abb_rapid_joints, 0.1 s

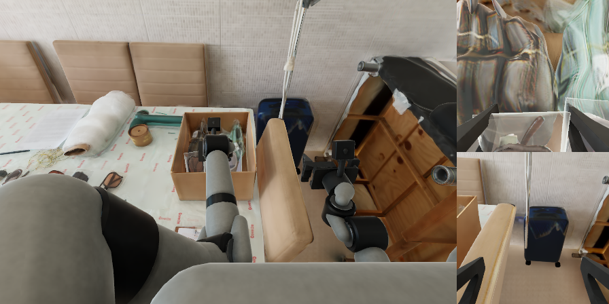R joints 40 15 0 -146 0 23 0, 486 -197 225, 98 0 -18, 1 -100 4, 89. L joints 5 -26 3 -93 -34 52 -9, 631 105 94, 65 0 -76, 1 -100 0, 62. Torso joints 708. Base. Camera 64 61 683, 70 0 -72, 0 -100 0
T_ROB_R: MoveAbsJ [40.1,15.5,0.2,-145.6,0.1,23.4,0.0], vmax, fine, tool0;
T_ROB_R: g_MoveTo 89.2;
T_ROB_L: MoveAbsJ [5.3,-26.5,2.5,-92.6,-33.8,52.3,-9.3], vmax, fine, tool0;
T_ROB_L: g_MoveTo 61.6;
Set_torso [708.0];
Set_base [0.0,0.0,0.0];

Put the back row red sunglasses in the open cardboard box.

T_ROB_R: g_MoveTo 89.1;
T_ROB_L: MoveAbsJ [5.3,-26.2,2.5,-92.6,-33.8,52.3,-9.4], vmax, fine, tool0;
T_ROB_L: g_MoveTo 62.7;
